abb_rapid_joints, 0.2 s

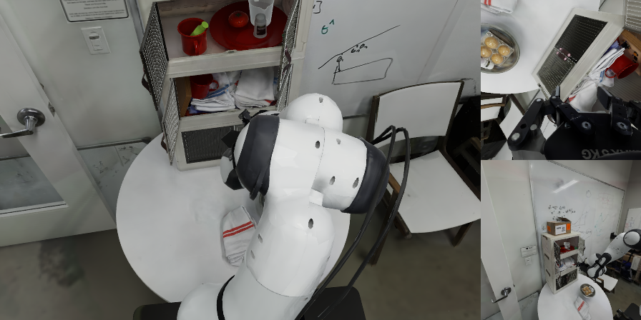R joints -40 28 25 -135 -21 197 52, 640 -88 434, 61 6 -79, 59 62 51, 68. Camera -118 18 1389, 56 -5 -83, -9 -100 0
MoveAbsJ [-39.6,27.6,25.0,-134.6,-21.0,196.5,51.7], vmax, fine, tool0;
g_MoveTo 67.7;

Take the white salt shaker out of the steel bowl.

MoveAbsJ [-48.0,31.3,30.7,-135.3,-23.4,194.0,54.3], vmax, fine, tool0;
g_MoveTo 81.4;
